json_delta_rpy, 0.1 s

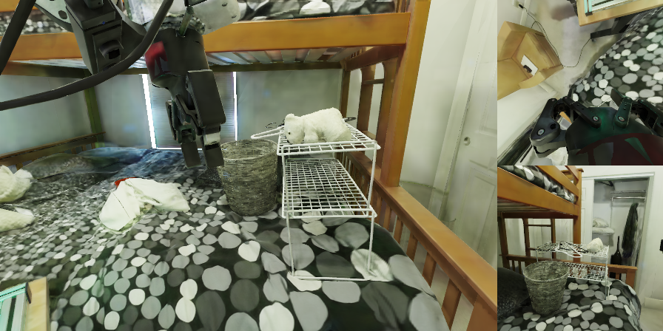R 357 -193 406, 5 -28 -96, 14 95 -27, 88. Camera 217 -476 507, 57 76 -30, 80 -61 -1

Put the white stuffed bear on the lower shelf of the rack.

{"arm": {"position": {"x": 10.9, "y": 10.3, "z": 0.7}, "rotation": {"roll": -0.3, "pitch": -1.8, "yaw": -0.8}}}
